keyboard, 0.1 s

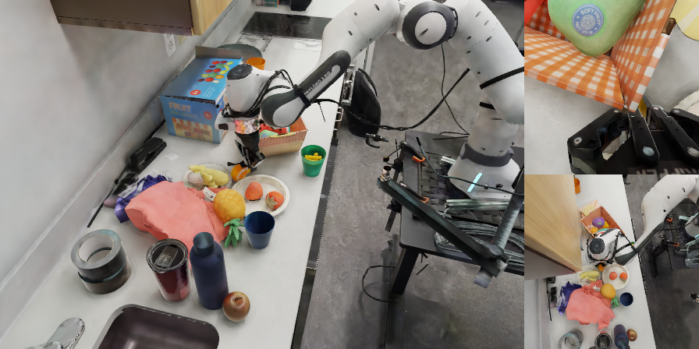R -40 833 925, 7 100 4, 60 -1 -80, 11. Camera 850, -1 68 73, 100 1 0

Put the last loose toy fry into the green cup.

> x11
